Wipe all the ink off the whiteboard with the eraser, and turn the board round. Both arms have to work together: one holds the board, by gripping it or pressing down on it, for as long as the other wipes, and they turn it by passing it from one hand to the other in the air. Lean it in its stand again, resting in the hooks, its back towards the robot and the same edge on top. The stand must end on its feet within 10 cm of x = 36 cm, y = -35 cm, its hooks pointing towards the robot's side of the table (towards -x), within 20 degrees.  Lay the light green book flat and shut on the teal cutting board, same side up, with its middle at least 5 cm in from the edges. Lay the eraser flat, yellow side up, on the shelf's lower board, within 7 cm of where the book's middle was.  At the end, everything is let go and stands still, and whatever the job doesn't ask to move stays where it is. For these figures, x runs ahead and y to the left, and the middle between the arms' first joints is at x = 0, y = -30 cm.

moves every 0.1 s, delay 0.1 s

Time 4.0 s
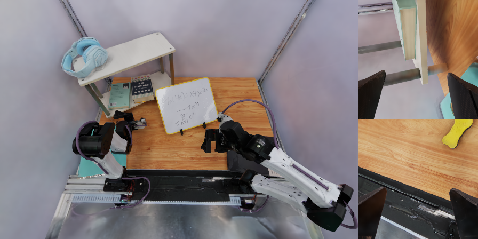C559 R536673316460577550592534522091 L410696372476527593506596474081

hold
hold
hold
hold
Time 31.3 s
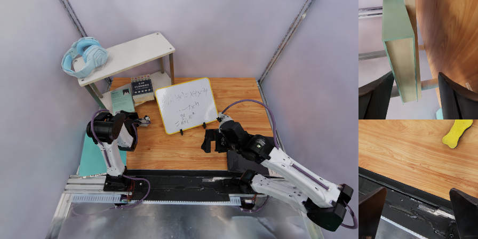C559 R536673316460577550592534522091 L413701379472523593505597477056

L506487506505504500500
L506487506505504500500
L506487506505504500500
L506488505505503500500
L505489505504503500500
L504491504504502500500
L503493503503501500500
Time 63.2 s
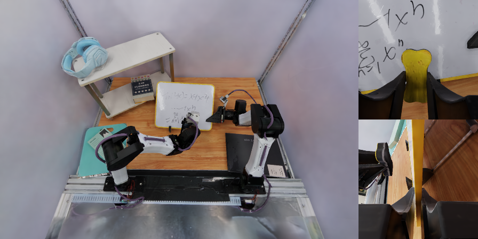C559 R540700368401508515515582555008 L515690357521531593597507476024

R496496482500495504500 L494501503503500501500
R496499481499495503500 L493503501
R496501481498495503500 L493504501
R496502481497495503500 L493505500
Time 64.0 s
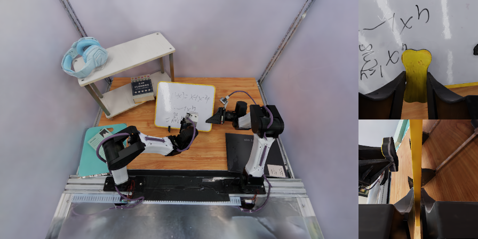C559 R540699366401506515514583554006 L513690358520528594597509476024

R497503487499495502500
R498503488498495502500
R498503489498495502500
R498503491498496501500
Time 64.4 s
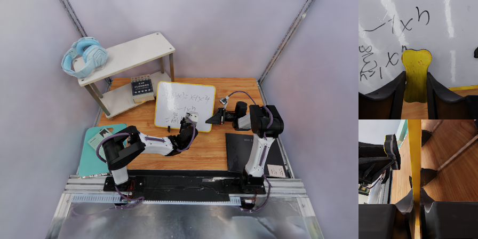C559 R539698364401505514512583555005 L513690358520528594597509476024

R499503495499498501506
R499501497
R500500498
hold
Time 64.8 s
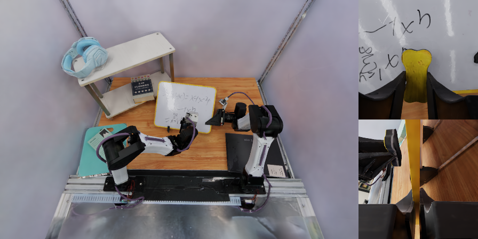C559 R539699363401504511510583555004 L513690358520528594597509476023

hold
hold
L500502502
L500503505
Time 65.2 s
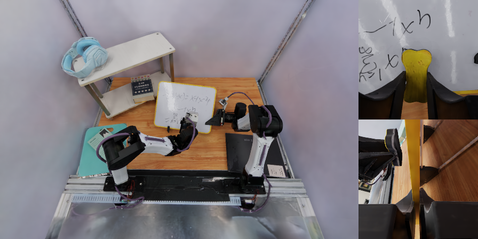C559 R539699363401504511509583555004 L513690358520528594597509476023

L500504507
L501505509
L503504510
L505503510
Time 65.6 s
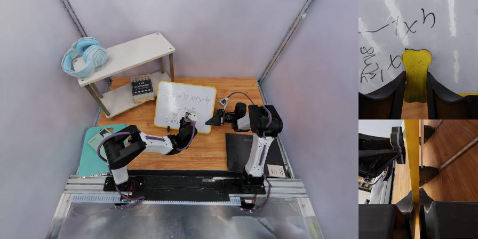C559 R539699363401504511509583555004 L512692360519529594597510477023

L506500511
L508498511501502498500
L509495509501502497500
L510495509501502497500
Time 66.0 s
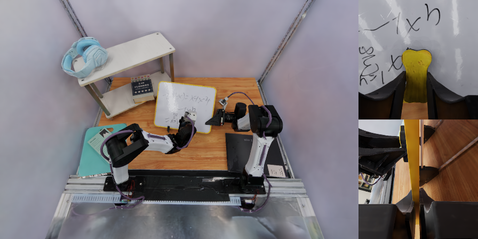C559 R539699363401504511509583555004 L511695362519530593597511477023

L511496509502502497500
L511497510502502497500
L511498511502502497500
L511496512502501496500
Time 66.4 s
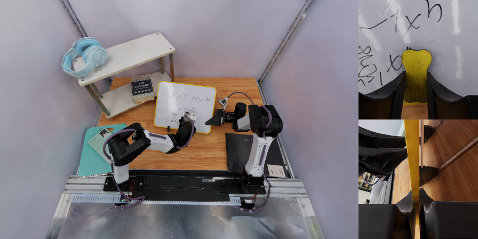C559 R539699363401504511509583555004 L511697363519531593597511477023

L512495512503501496500
L512497513503501496500
L500500500500500500500
L500500500
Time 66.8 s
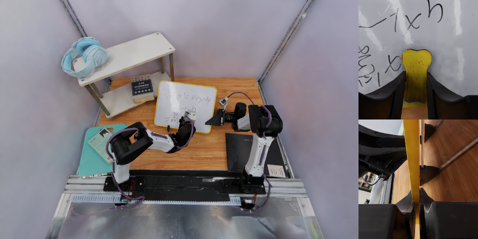C559 R539699363401504511509583555004 L511698365519529594597510477023

L499500498
L500500498
L492498505500501499500
L485496511500502498500
L471496513
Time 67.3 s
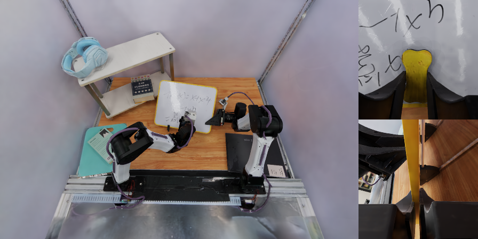C559 R539699363401504511509583555004 L511698365520529593597509476023

L458495515
L462497512
L461498510500500503500
L462499508500501503500
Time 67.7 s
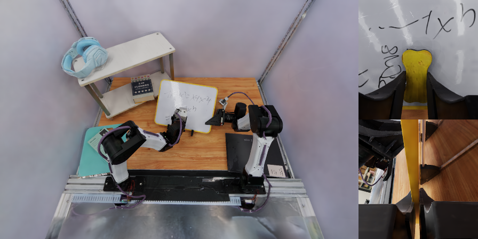C559 R539699363401504511510583555004 L500697369521529593597506476023

L467499505500501503500
L463498507500501503500
L463498507
L470497505
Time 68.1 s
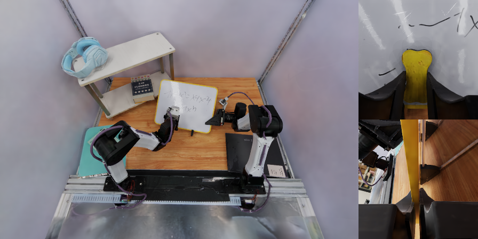C559 R539699363401504511510583555004 L490697370521529593597506477023

L470493511
L474489515
L490481524
L504475530
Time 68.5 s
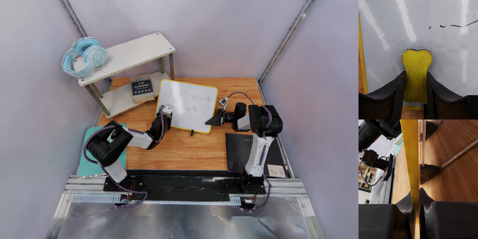C559 R539699363401504511510583555004 L479695375519529594597507478023

L527473529500503501500
L539471530501503501500
L546484516
L549497502498502502500
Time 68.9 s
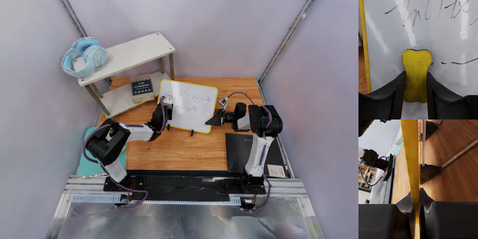C559 R539699363401504511510583555004 L485688383520527594597507478023

L539502495498501502500
L538499495
L539498496
L535497497
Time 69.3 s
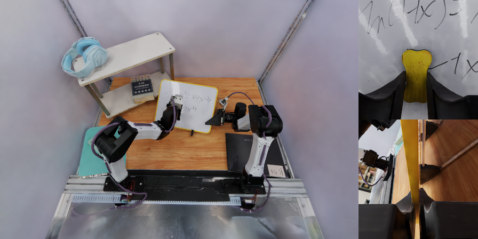C559 R539699363401504511510583555004 L496688382520529594597510476023

L542499494
L543502493
L536500496
L542500494
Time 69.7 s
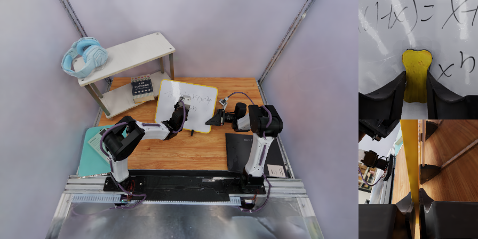C559 R539699363401504511510583555004 L506688381519528594597511477023

L544503492497501499500
L538503494
L542504492497501499500
L543506491497501499500
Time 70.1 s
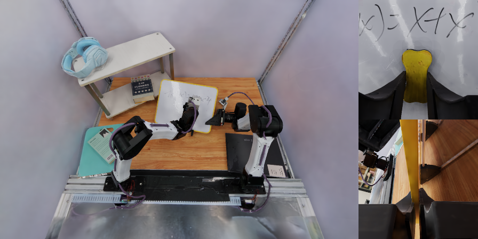C559 R539699363401504511510583555004 L518687379520527594597510476023

L537505493
L540501499497501499500
L539498506496501500500
L532496509497500500500
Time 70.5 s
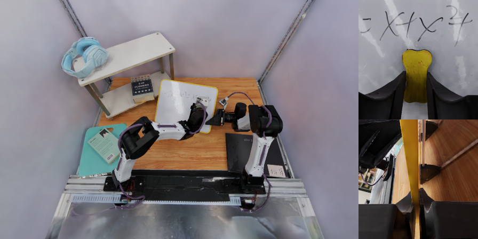C559 R539699363401504511510583554004 L527686379520527594597510477023

L534494512497501500500
L533496512496501501500
L530495510497502501500
L531495514497502500500
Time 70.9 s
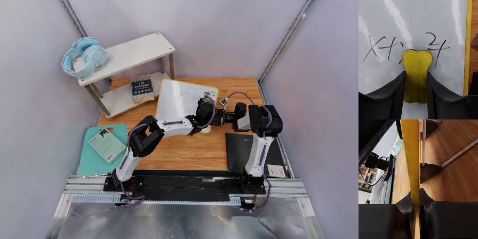C559 R539699363401504511510584554004 L537681384519526595597509478023

L530496515496502502500
L526496513496502501500
L503501509496502501500
L476509503496502503500
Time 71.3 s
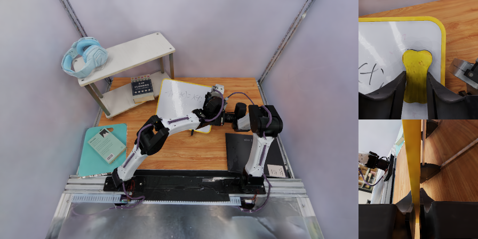C559 R539699363401504511510584554004 L546677390520526594597508477023

L473508503496501502500
L462505506497500503500
L456503511497499502500
L460502510498499502500
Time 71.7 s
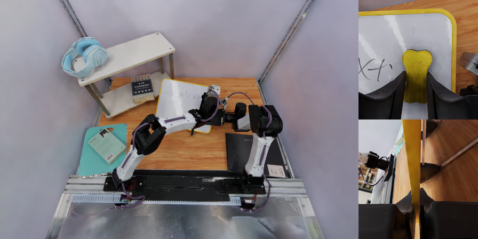C559 R539699363401504511510584553004 L539679389523527593596507474023

L454500513498498503500
L452500514499499503500
L460501510499499503500
L454500511499499504500
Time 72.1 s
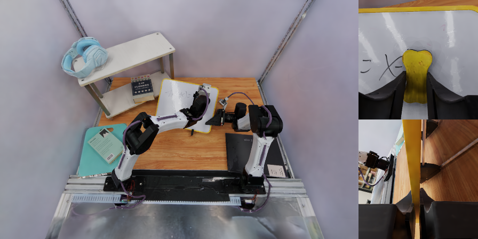C559 R539699363401504511510584553004 L529679391523528593597506474023

L454499512500499503500
L461500508500500504500
L456499510500499504500
L456498510500500503500
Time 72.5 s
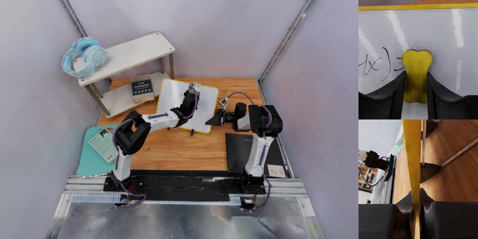C559 R539699363401504511510584553004 L517679394522529593597506475023

L463499506
L458497508
L457497509
L465497506
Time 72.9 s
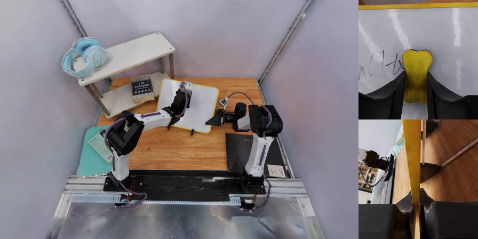C559 R539699363401504511510584553004 L506679396522529593597506475023

L461496507
L459496508
L467496505
L462495506
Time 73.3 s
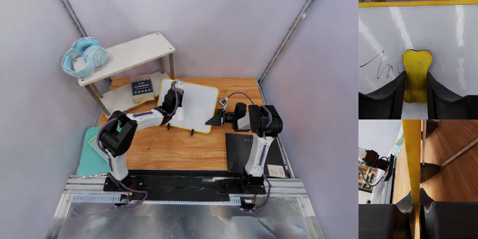C559 R539699363401504511510584554004 L494679398521530593597506476023

L461495507
L469495504
L463493505
L462491504
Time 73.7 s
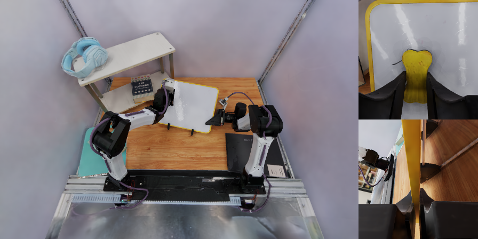C559 R539699363401504511510584554004 L483679401520530593597506477023

L471491501
L477481490
L488471477502502500500
L484471471500499500500
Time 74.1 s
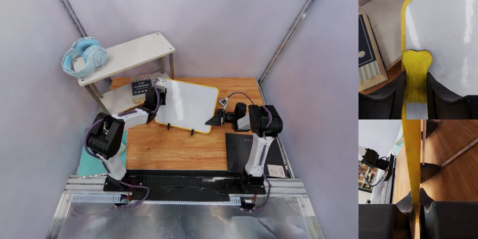C559 R539699363401504511510584554004 L473680400518532593597508479023

L477471474500495498500
L469483481498492498500
L464499484495489498500
L461508487493487498500
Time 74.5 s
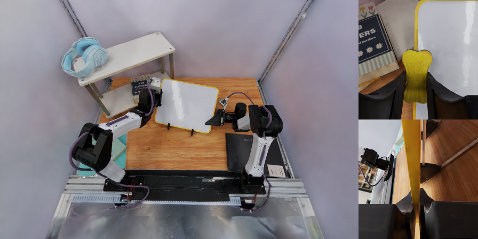C559 R539699363401504511510584554004 L466673393514532594598507483023

L465508489494488497500
L472502490496490497500
L477499492498491496500
L482496494499492497500
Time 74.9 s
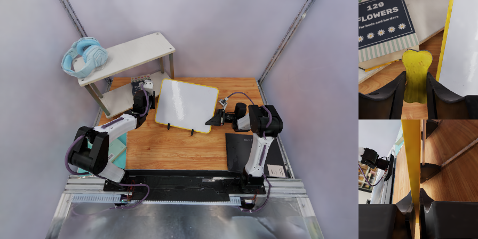C559 R539699363401504511510584554004 L456677390504538592600507493023

L486496495499493497500
L488496495499494497500
L488495495500495497500
L488495495500495497500
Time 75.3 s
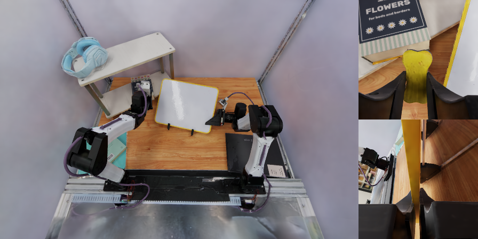C559 R539699363401504511510584554004 L452678390500540592600506498023

L489494496500495497500
L490494497500496497500
L493493497501497497500
L496492498501497498500
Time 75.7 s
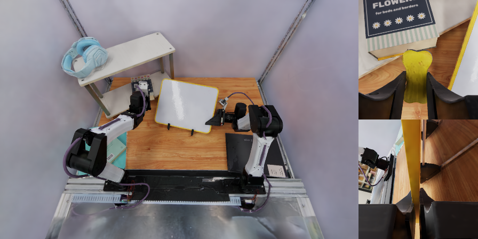C559 R539699363401504511510584554004 L449679389497542591600505501023

L499491498502498498500
L500491498502499498500
L500490498502499498500
L501490498502499498500
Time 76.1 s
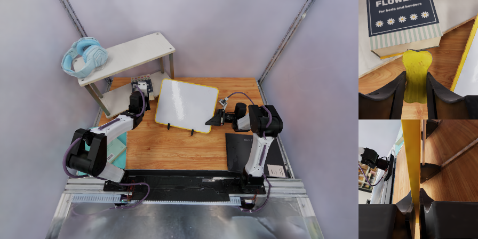C559 R539699363401504511510584554004 L448679389496542591600505502023

L501491499
L501495499
hold
hold
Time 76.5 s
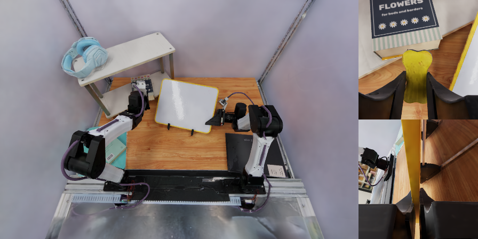C559 R539699363401504511510584554004 L448677388496540591600504503023

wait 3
L487503497499496499500
L474506494497492498500
L463509489495488498500
L456511487494486498500
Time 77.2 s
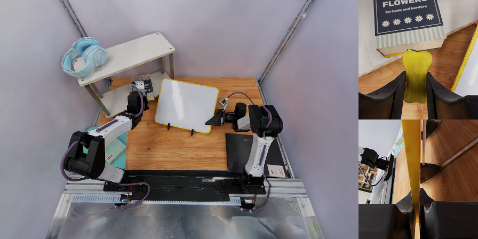C559 R539699363401504511510584554004 L445678388493542591600503507023

L456513485494486498500
L458516485493487498500
L458518486493487498500
L459519489493487498500
